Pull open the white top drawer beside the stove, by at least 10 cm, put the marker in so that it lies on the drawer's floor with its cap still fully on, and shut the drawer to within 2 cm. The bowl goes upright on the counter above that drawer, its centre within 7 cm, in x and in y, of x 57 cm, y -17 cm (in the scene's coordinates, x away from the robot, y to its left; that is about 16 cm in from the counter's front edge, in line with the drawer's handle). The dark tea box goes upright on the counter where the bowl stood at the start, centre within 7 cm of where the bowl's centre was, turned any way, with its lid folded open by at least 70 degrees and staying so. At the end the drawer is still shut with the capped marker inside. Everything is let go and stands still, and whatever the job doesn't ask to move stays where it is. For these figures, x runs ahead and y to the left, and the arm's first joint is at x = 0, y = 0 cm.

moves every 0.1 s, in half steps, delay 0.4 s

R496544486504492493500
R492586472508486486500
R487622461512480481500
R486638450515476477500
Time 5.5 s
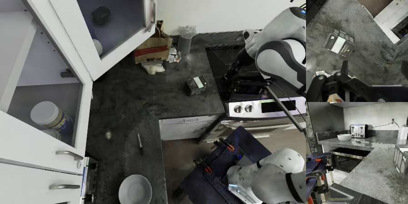C563 R588662369479597510438494422088e645603249

R488640444519474479500
R490636443518474481500
R492632443520474481500
R494630444518474481500
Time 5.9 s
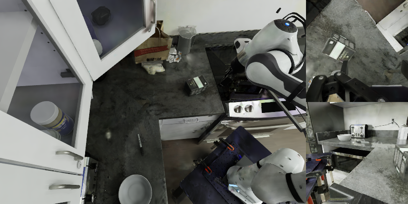C563 R586678365488599511443502418088e644603249

R493630446518476481500
R493630448518478481500
R492632452518478481500
R491636455519478479500
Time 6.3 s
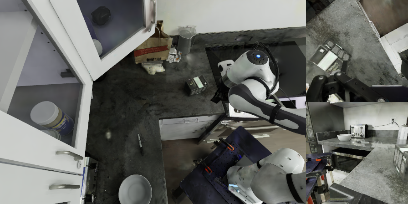C563 R583700358498599516457514411088e643603247

R490640457517480478500
R487642459517480480500
R485644460515480479500
R483646459512478481500
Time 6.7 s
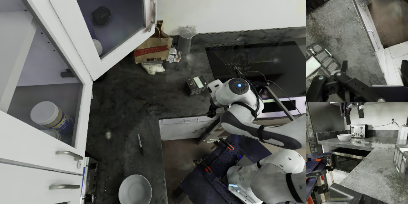C563 R582720349506597525472526408088e639602249

R479646458510480482500
R475648459509480484500
R469646472506482487500
R466646488506484487500
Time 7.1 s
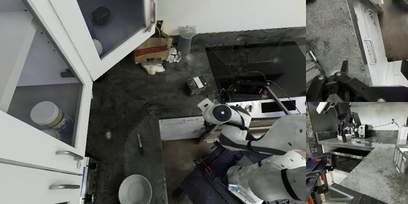C563 R581741343516592536488538408088e626601258

R467642511505490489500
R468640524507494492500
R468632536504496495500
R472624544
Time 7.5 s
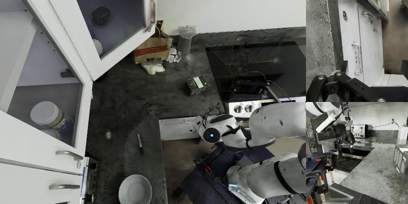C563 R581761335520588543503543410088e613604277

R476616551
R483610556
R487578544
R491550531
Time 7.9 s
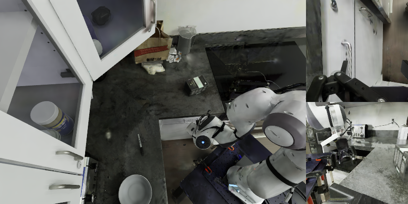C563 R578779337522587545509544411088e603614298

R492524520
R493506517506500502500
R495498515506500502500
R496496513506500500500
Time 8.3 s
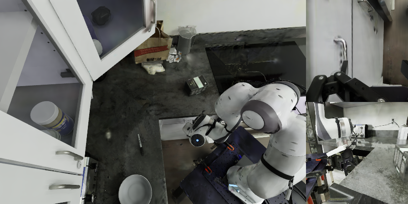C563 R577792342522587544509543410088e598624310

R497496510
R498498506
hold
hold
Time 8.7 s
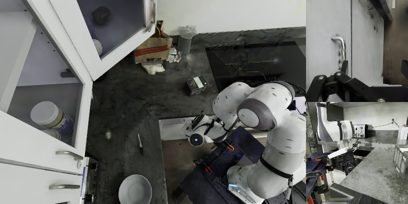C563 R576793343522587545508544411088e597627312

hold
hold
hold
R499504516
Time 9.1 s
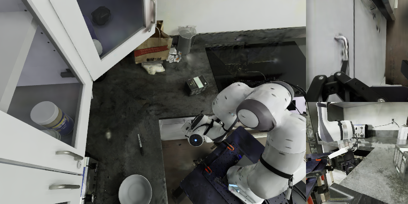C563 R576792344522586546508545411088e597627312

R496508532
R495518538
R496530534
R498544520
R499552510
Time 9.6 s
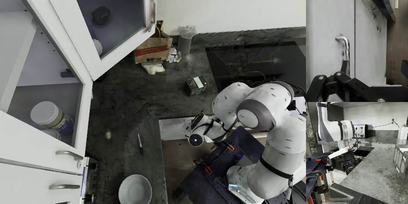C563 R576792346522586547508546412088e596627312

R499546496
R500534487
R501514463496502501490
R503496440496502501490
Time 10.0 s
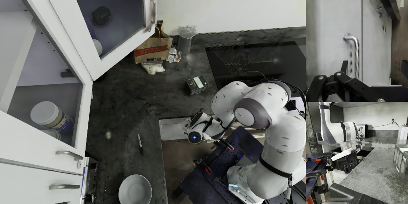C563 R576796350522585547508547412088e596630315

R506488410493502502474
R512486378487500500482
R513480360485500500466
R517482346484500499476
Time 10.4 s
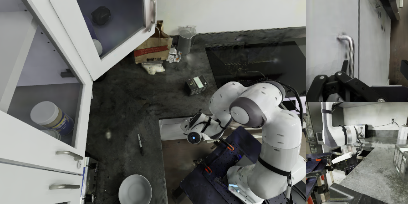C563 R575798350522585548508548412078e595632316

R519484347484502499470
R519486353484502499480
R518490372486502498488
R517494390488502498500
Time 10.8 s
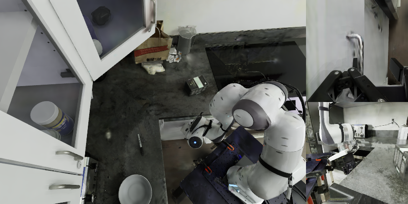C563 R576795340521585548509547412048e594629312

R515496423490502499500
R513494452492504498500
R511494470494504498500
R509492478494504498500
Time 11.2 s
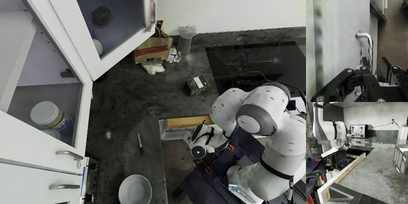C563 R577793325521587545509544410028e593625308

R509492478496504499500
R509492478496504499500
R508492480
R508492481
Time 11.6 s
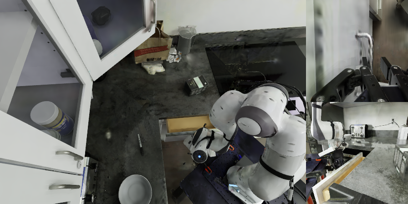C563 R577794321521587544509543410028e592625307

R508494486
R507494492
R504496499
hold
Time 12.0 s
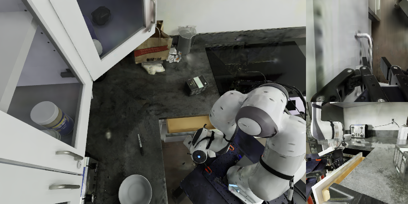C563 R578793320522588543508542410028e592625307

R499500504
R496502505
R496502505
R496502505
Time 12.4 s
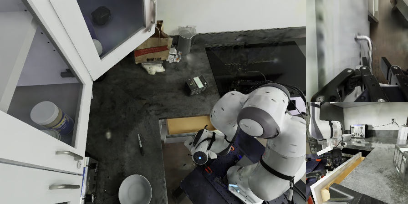C563 R579792318523588542508541409028e592624306

R496502505
R494502505
R494502505
R494502505
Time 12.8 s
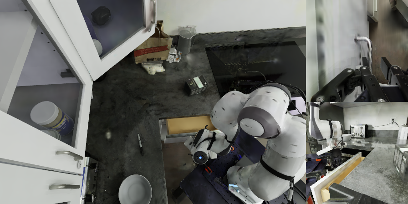C563 R579792318523588542508541409028e593624306

R491488502
R489476497
R481446494
R475420492
R470390501
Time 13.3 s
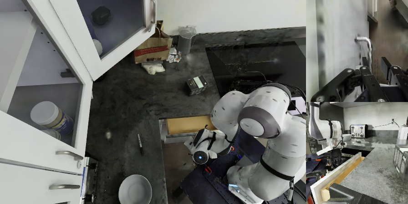C563 R579792318523588541508541409028e593623306

R467368511504496501500
R459358519502488501500
R451356523500482500500
R439368523496470501500
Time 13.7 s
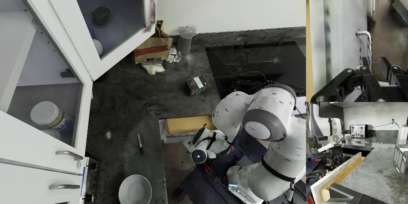C563 R575786317523589539507538408028e596618299

R431382521492462500500
R423402519485454500500
R420418516482450499500
R414432514480448498500
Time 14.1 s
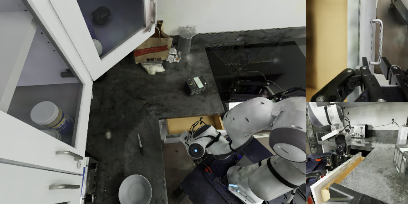C563 R564767320520591538514535407028e604607283

R408438514480446498500
R398442511480444496500
R393444507478444496500
R382448502476436495500
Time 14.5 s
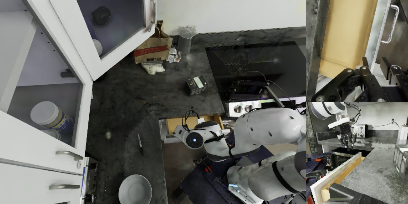C563 R552753323510594532536527411028e610603271

R375452498474430490500
R366464487472424487500
R355480475473418486500
R349502461474416484506
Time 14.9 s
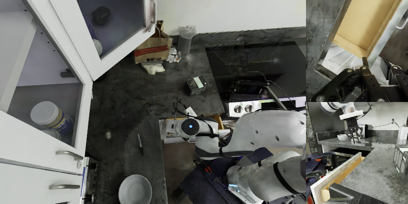C563 R535743326499597524561520423028e611602269

R346520451474414482506
R346536443476412482509
R346544437479412481500
R348550435481412482508
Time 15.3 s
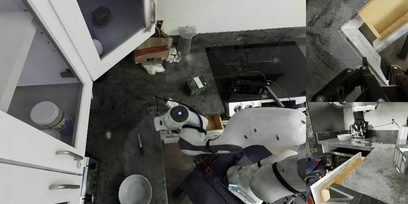C563 R516734326494599516588513453029e606604273

R350552438484412483500
R392546457488438484500
R436540476491466487500
R474534490493486488500
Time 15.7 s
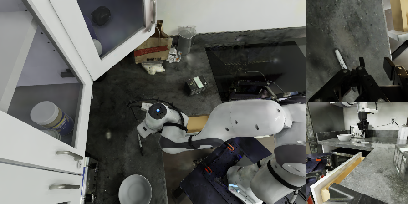C563 R494735318494600506600506498038e596610282

R494526494495494488500
R500520492497496489500
R505518491499498489500
R503518490498500491500
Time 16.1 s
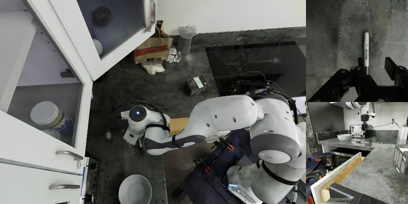C563 R480738314495600501597505523042e587617289

R500514492498500493500
R500510494
R499504498
hold
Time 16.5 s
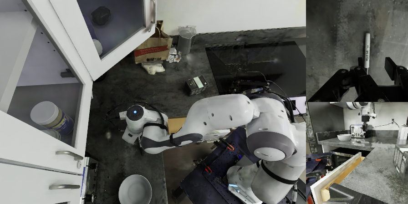C563 R481739313498600500597501525042e585618291

hold
hold
hold
hold
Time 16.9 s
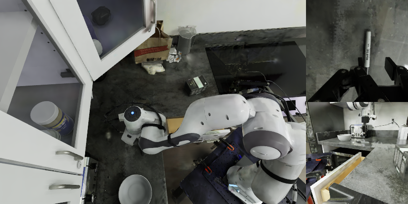C563 R480741313500600499597500525042e584620292

hold
R504498501
R504498501
R504498501
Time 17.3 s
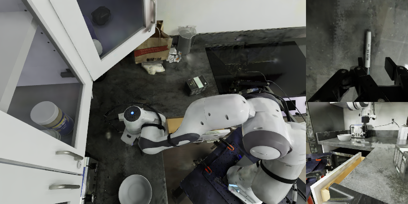C563 R480741313500600499597500524042e584620292

R500524508
R495552517
R491578524500500500494
R482598526499500502494
R475592520498502506495
R474578511498502506500
R474554505498500506500
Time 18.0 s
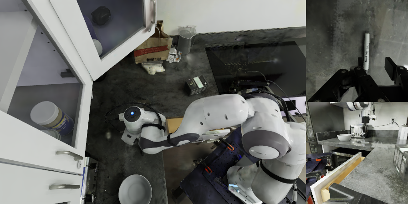C563 R482744314502600501597498524041e582622293

R474534503500500506500
R476520503500500506500
R480514504500500506500
R482512505500500506500
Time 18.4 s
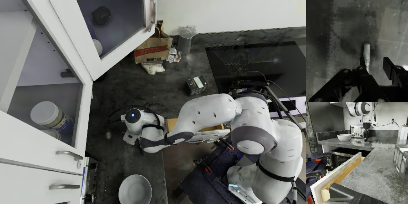C563 R482756316503600500597497524036e579626296

R482512505500500506500
R482514503500500506464
R482514503500500506464
R482514503500500506467
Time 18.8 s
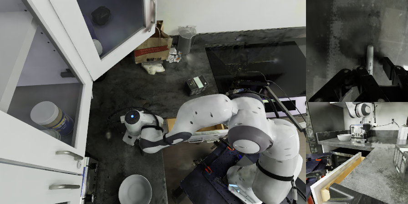C563 R481757316503600500597497524036e577628297

R487512502500500506476
R493510502499500504486
R498510501499500502490
R500510500500500500490
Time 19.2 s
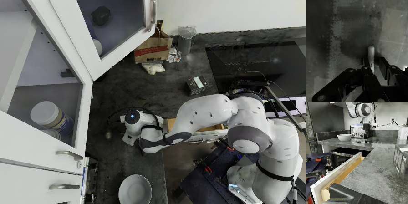C563 R479757316501600500597499524014e577628297

R501510498498500499490
R502510499
R502510499
R502510499
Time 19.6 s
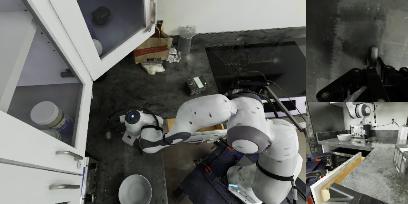C563 R478757317500600500597500524010e577628297

R502510499
R502486499
R502464499
R502442499
R502420499
R510426495
R517438491
R522454488497498495490
R525466487495498494490
R525472487495498494490
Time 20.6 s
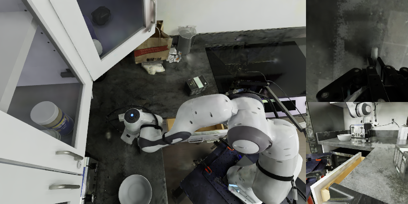C563 R476753318498600501597502523010e577628296

R522474490497498495490
R516480494
R514490496
R509498497
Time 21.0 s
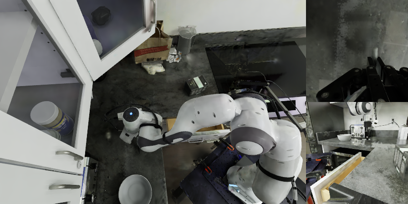C563 R476750317499600501597501523010e579626295

R505502497
R500504500
R496502501
R495502503
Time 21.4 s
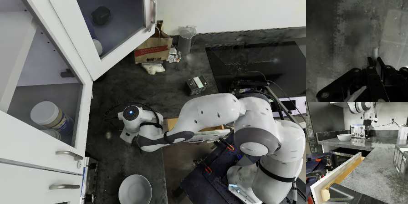C563 R479747317501600500597499523010e580624294

R493502502
R493502502
R494502500
R494502500
R493502502
R494502500
R531492514499520502490
R572484526499542502490
R608476537501560502490
R636468541504568501490
R647464538504570499490
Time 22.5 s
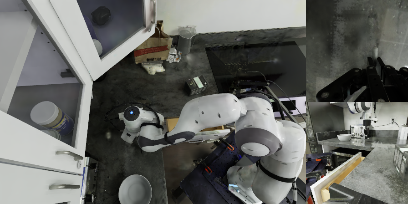C563 R479747317501600500597499522010e582622294

R651464533504572499490
R650470531506574500490
R648476530506574500490
R646484528506574500490
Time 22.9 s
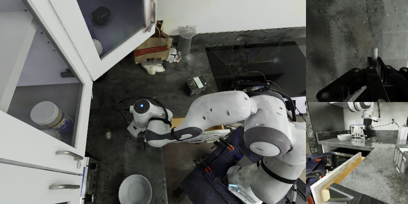C563 R494745323500600497600500493010e589617292

R644488529506574500490
R644496529506574500490
R641502530504572499490
R639510530504572499490
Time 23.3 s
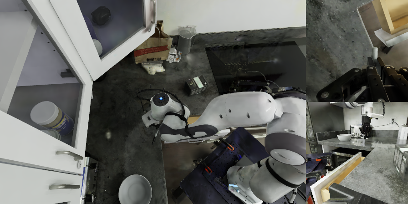C563 R514742329500600498591499458010e599609285

R636514528504572499490
R630522527506574502490
R624528525506574502490
R608544516504572501490
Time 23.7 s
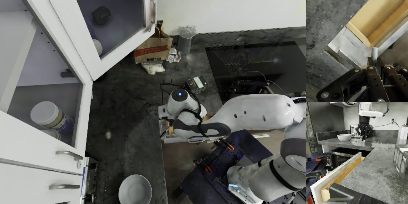C563 R534743335501600498570498428010e607605279

R593558509504572499490
R567572499502566499490
R547584496502560499490
R533594493502554499490
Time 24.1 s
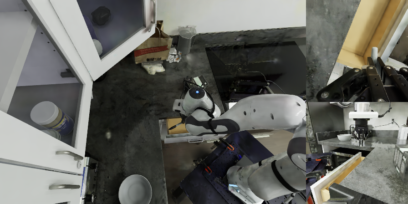C563 R553749341500600499540499408010e611604278

R527600494502550499490
R518592497501554498490
R511582497500560500490
R501560502500564500490
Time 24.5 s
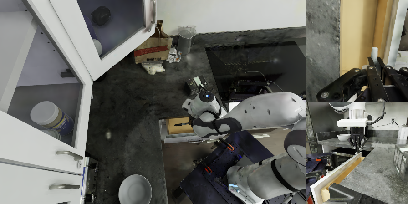C563 R563758340500600500508500400010e610605283

R496544505501566498490
R491534508501568498490
R486528511502570499490
R486528512502572499490
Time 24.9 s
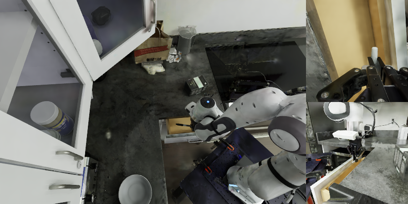C563 R567770340500600499479499402010e606609291

R488530511501572498490
R490532512500572500490
R490534512500572500490
R492544514501570498490
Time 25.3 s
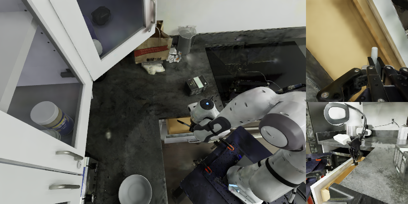C563 R567774340500600500447500415010e602612294

R492552514501568498490
R492568514501552498490
R492580514501536498490
R492586514501524498490
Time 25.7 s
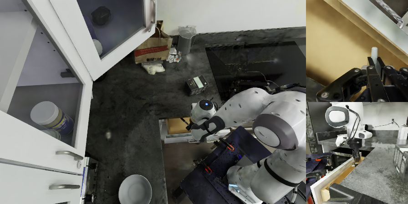C563 R567777341499600499420499440010e598614296

R490586514501520498490
R486578512501516498490
R488572513500514500490
R486552511500512500514
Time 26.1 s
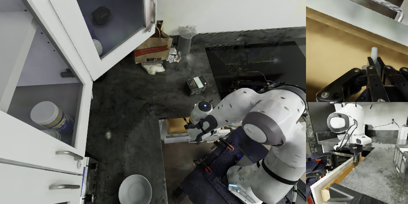C563 R567785342500600500409500458010e593620301

R487534509499508502514
R488520505499506502514
R489512503499506502506
R491510502
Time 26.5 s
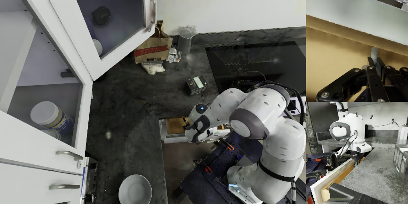C563 R567794343501600500407501463010e589626306

R491510502
R494510500
R496510501
R498506501
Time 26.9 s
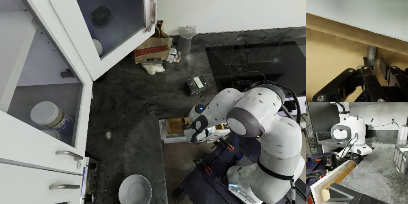C563 R566795344500600500407500464024e588629308

hold
hold
hold
hold
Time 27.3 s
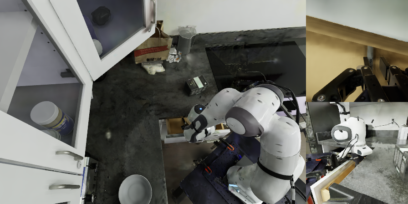C563 R566796344500600500406500466024e587629309

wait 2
R501470496
R502442494
R502406492
R507376485
R510350474
R509332463
